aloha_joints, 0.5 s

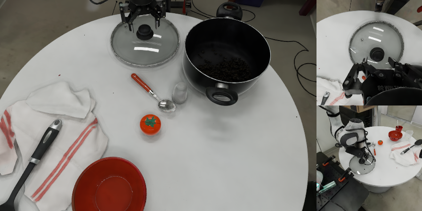R joints -12 30 0 -153 1 183 -23, 370 -78 60, -1 0 -100, -17 98 1, 78. Camera 903 -43 549, -45 1 -89, 2 100 0
[-0.206, 0.519, -0.006, -2.668, 0.011, 3.190, -0.396, 0.88]

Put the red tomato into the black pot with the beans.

[-0.098, 0.536, -0.034, -2.320, 0.057, 2.868, -0.227, 1.00]
